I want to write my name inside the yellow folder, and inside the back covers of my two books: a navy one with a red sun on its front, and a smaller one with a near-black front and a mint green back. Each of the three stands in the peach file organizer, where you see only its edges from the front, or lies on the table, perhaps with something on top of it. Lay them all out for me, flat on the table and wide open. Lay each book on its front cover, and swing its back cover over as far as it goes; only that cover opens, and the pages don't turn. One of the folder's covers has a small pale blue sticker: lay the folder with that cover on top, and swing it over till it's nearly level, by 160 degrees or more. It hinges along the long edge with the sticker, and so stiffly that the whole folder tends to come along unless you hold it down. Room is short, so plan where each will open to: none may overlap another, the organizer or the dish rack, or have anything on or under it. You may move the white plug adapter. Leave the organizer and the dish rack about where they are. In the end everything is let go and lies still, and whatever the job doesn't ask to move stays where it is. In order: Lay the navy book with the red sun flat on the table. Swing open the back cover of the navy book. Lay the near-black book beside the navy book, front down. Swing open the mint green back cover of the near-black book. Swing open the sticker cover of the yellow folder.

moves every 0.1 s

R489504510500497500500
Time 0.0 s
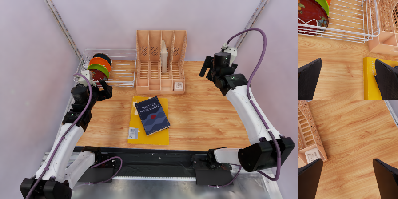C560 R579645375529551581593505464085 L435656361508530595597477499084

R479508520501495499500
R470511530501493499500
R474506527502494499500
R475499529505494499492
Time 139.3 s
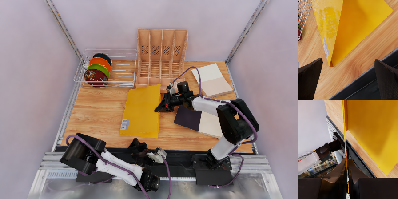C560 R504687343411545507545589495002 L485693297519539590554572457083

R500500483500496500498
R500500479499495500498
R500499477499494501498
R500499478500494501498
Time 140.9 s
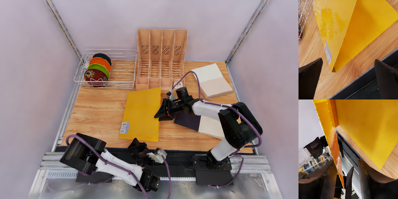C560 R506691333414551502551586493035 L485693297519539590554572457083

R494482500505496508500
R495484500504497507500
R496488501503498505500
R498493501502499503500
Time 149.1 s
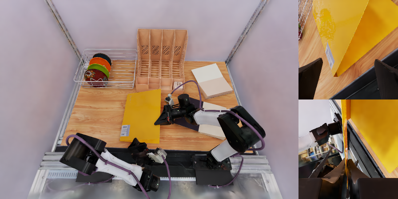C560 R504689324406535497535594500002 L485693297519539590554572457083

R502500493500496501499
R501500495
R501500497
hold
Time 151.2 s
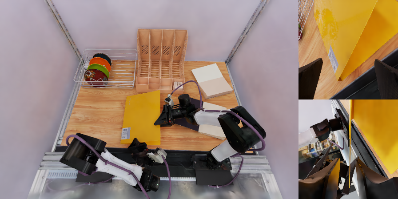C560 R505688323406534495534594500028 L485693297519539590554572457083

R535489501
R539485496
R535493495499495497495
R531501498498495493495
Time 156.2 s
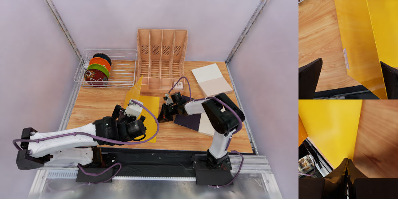C560 R506712336423564502564577499000 L467664322504561579591530472083

R506507495497501496500 L463479507479489488500
R506507495498501496500 L465486505479492490500
R506507495498500496500 L476493501482497493500
R506507495498501496500 L477497501483499493500
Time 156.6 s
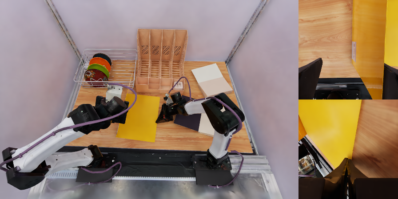C560 R506712336423564502564577499000 L452659327498571570598516487083

R506507495498501496500 L478498501484500492500
R507507495498501496500 L478498502485500492500
R507507495497501496500 L476497504485499491500
R507507495497501496500 L478496506486500490500
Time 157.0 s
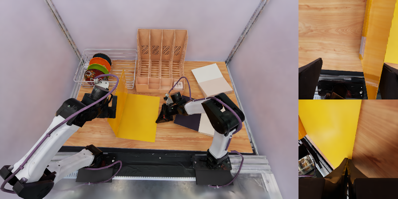C560 R506712336423564502564577499000 L440659329493580560599510498083

R506507495498500496500 L482496507487501489500
R506507495498500496500 L481501508488503490500
R506507495498500496500 L482505509490506491500
R507507495498501496500 L485506508492508492500
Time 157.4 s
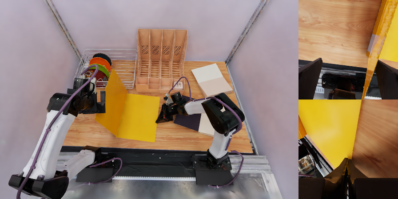C560 R506712336423564502564577499000 L427660331492586550600505507083

R506507495498501496500 L482509510493508493500
R507507495498501496500 L481512511494509494500
R506507495498500496500 L482512512495509494500
R507507495497500496500 L480517513496509495500
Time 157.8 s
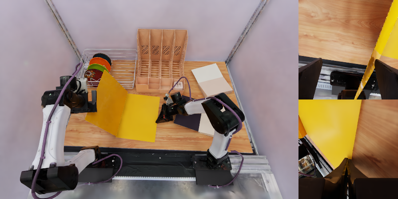C560 R506712336423564502564577499000 L417664331492590543600505508083

R506507495498501496500 L480521515496510495500
R506507495498501496500 L482521516497509495500
R506507495498501496500 L481526516497510495500
R507507495498501496500 L482529517498512496500
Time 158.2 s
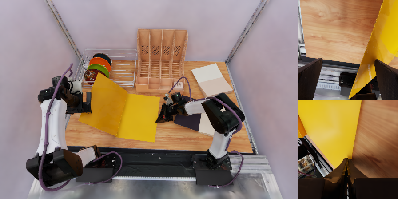C560 R506712336423564502564577499000 L407671333493593537600505506083

R507507495497500496500 L485529517499512496500
R507507495497501496500 L486532518499513496500
R506507495498501496500 L486535519499513497500
R506507495498501496500 L490531518500512497500
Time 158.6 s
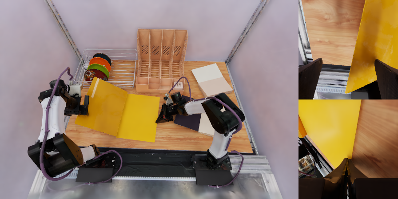C560 R506712336423564502564577499000 L400680333494595531600506499083

R507507495498501496500 L492531518501513497500
R507507495498501496500 L495528519502513498500
R507507496498501496500 L496527518503513498500
R507507496498501496500 L499520517503511497500
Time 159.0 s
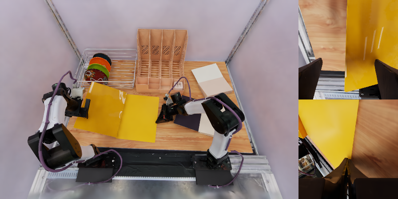C560 R506712336423564502564577499000 L396689335495596528599508490083

R507507496498501496500 L500517516504509497500
R507507496498501496500 L501515515503508496500
R507507496498501496500 L503517513502508496500
R507507497498501496500 L504517511501507495500
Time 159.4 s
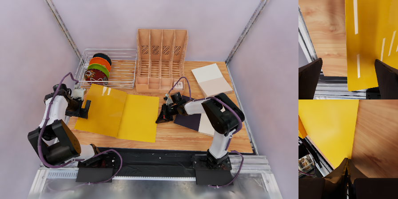C560 R506712336423564502564577499000 L394692336495596528598510485083

R507507497498501496500 L505515510502507495500
R507507497498501496500 L505514510502506495500
R506507496498501496500 L505513510502506495500
R506507497498501496500 L505514509501506495500
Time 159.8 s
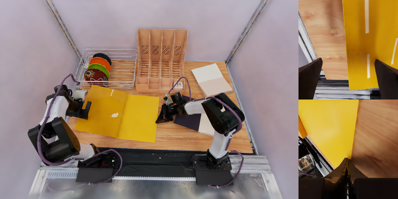C560 R506712336423564502564577499000 L393695337495596528598511482083

R507507497498501496500 L506512508501505495500
R507507497498501496500 L507509508502504494500
R506507497498501496500 L508506507502503494500
R506507497498501496500 L508506507502503494500
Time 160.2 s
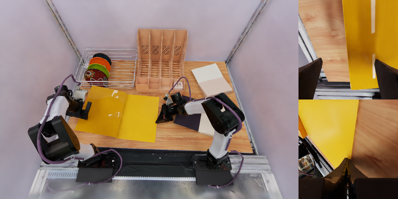C560 R506712336423564502564577499000 L393696338494596528597512480083

R507507497498501496500 L509506506501503494500
R507507497498501496500 L509506506501503494500
R507507497498501496500 L509505506501503494500
R506507496498501496500 L508503505502502495500
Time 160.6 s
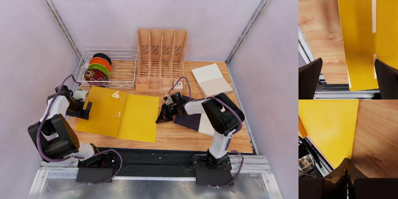C560 R506712336423564502564577499000 L394698338498596528597508479083

R506507497498501496500 L506501504502502497500
R507507497498501496500 L503499503
R507507497498501496500
R507507497498501496500
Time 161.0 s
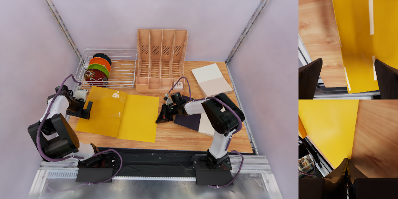C560 R506712336423564502564577499000 L395698339500596530597507478083

R507507497498501496500
R506507497498501496500
R507507497498501496500 L502500498499497492500
R506507497498501496500 L504499498498494485500
R507507497498501496500 L506499497498492478500
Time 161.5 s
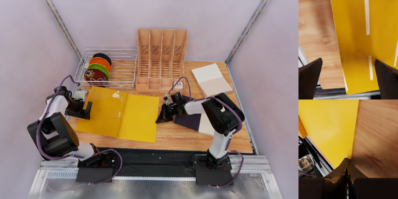C560 R506712336423564502564577499000 L395699339507596529598499480083

R507507497498501496500 L507495499498491474500
R507507497498501496500 L510493500499491473500
R506507497498501496500 L513492500498491471500
R507507496498501496500 L518493500498494477500
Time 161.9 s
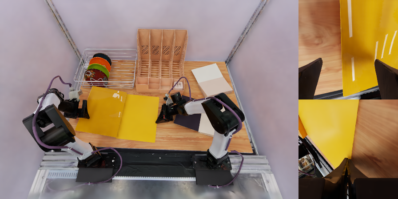C560 R506712336423564502564577499000 L396700338526592529597476490083

R507507497498501496500 L521492499499496483500
R506507497498501496500 L523492499500497489500
R507507497498501496500 L523492499500498493500
R507507497498501496500 L523494498499498495500
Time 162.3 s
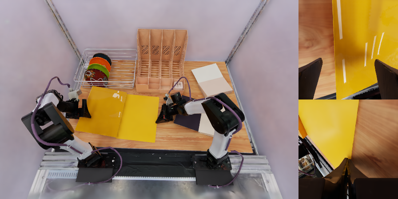C560 R506712336423564502564577499000 L399700338533590529594468492083

R506507497498501496500 L524494496499499496500
R507507497498501496500 L519493491500498497500
R507507497498501496500 L513493487
R506507497498501496500 L510493484
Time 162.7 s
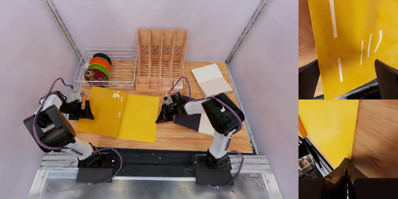C560 R506712336423564502564577499000 L404700336535589528594466492083

R507507497498501496500 L507493483
R507507497498501496500 L507494483
R506507497498501496500 L507495482
R506507497498501496500 L507495483499500497500
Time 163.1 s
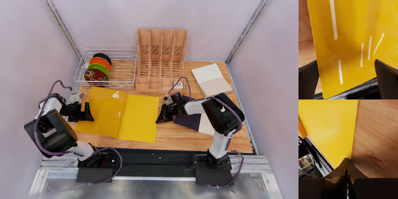C560 R506712336423564502564577499000 L404699333533589531594468492083

R506507497498501496500 L508495486498500497500
R506507497498501496500 L508495486498500497500
R506507497498501496500 L509495485498500497500
R506507497498501496500 L509495482498500496500
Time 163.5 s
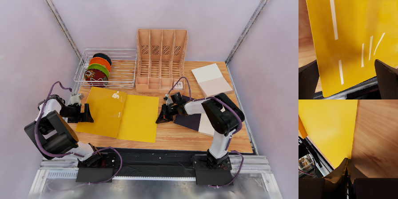C560 R506712336423564501564577499000 L403699331533589531595468492083

R506507497498501496500 L509495482498500496500
R506507497498501496500 L510496485497500496500
R506507498499501496500 L510496488498500496500
R506507498499501496500 L510496490498500496500
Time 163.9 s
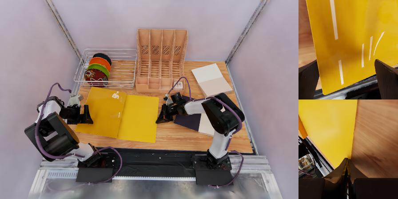C560 R506712336423564501564577499000 L403699329533589531595469491083

R506507498499501496500 L510496490498500496500
R506507498499501496500 L510496491497499496500
R506507498499501496500 L510495491497499496500
R506507498499501496500 L510496491497499496500
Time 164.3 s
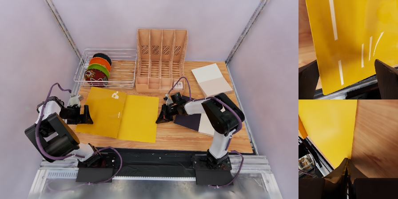C560 R506712336423564501564577499000 L403699329532589532595469491083

R506507498499501496500 L509497492497499496500
R506507498499501496500 L509499493497499496500
R506507498499501496500 L508500494497499496500
R506507498499501496500 L507500495497500496500
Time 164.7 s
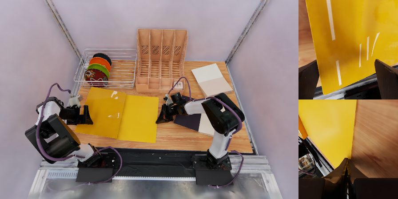C560 R506712335423564501564577499000 L404698328532589531595469492083

R506507498499501496500 L507500495498500496500
R506507499499501496500 L506500496498500497500
R506507499499502496500 L506500497498500497500
R506507499499502496500 L506500497498500497500
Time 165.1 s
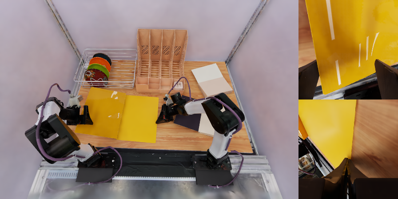C560 R506712335423564501564577499000 L404698328533589531594468492084

R506507499499502496500 L506500497498500497500
R507501499499501496500 L506500497498500497500
R508496499499502496500 L506500498499500497500
R509491499499502496500 L506500498499500497500
R508485500500501497500 L504501500
R508475501 L502501500
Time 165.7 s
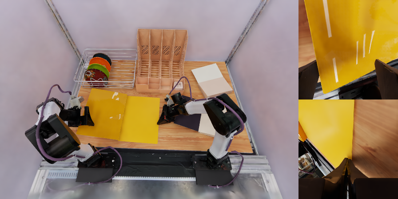C560 R509712333427568499568573496000 L407698325537589528593463494084

R507464504 L500500500502500502500
R509453506503501502517 L498500500503501504500
R509441509505500505517 L494499501505501506500
R513435512507501507537 L491499503506501508500
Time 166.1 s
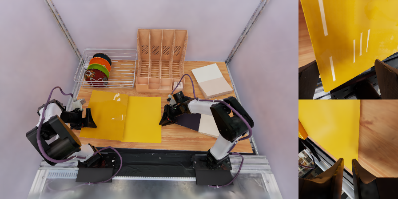C560 R513706331431572497572569493019 L411698321542587525591458496084

R517434511507500508524 L490500503506501509500
R511448508506499507516 L487500505506501509500
R510452504504498508524 L484501508506501509500
R508454502504498508523 L482501511506501509500
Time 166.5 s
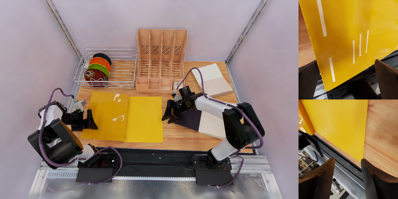C560 R519697332432573498573568493053 L413697320542587525590457496084

R509452503504499509516 L482502512506501509500
R504454506506499510500 L482502512506501509500
R501455507507498511523 L481502512506501509500
R500459506506498511522 L482502512506501509500
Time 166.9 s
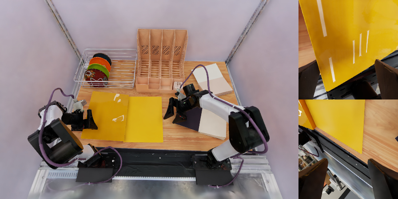C560 R523692331433574497574567493075 L413697320542587526591458496084

R500460507506499510516 L483501511506501509500
R499460508507499511500 L485501509505501508500
R498460508507499511500 L488500506503501506500
R498461508507499511500 L491500504501500504500
